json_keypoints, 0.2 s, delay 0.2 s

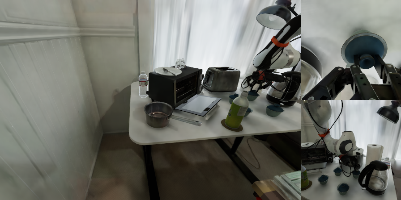R 583 -180 79, 18 -18 -97, 70 71 0, 27. Camera -75 690 433, 86 -16 -48, -17 -98 1
{"arm": {"points": [561.4, -158.1, 195.0, 566.0, -196.6, 79.0, 599.2, -163.0, 78.7]}}

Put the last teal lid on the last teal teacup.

{"arm": {"points": [559.7, -157.4, 196.3, 573.1, -185.9, 80.1, 587.2, -171.6, 79.9]}}
